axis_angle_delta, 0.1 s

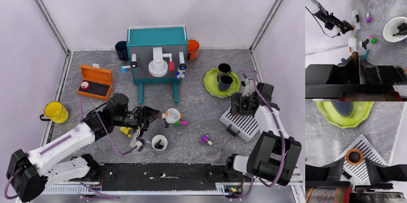R 283 -380 75, 57 2 -82, 2 -100 -1, 72. L 187 17 217, 5 -91 -42, -13 41 -90, 22. Camera -162 11 952, 49 3 -87, 1 -100 -2

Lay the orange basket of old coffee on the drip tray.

right position: -0.6 0.2 0.8; rotation: 0.46 0.89 0.01 1.0; gripper: 7.4
left position: 0.2 0.0 0.0; rotation: -0.22 0.83 0.51 6.3; gripper: 0.0
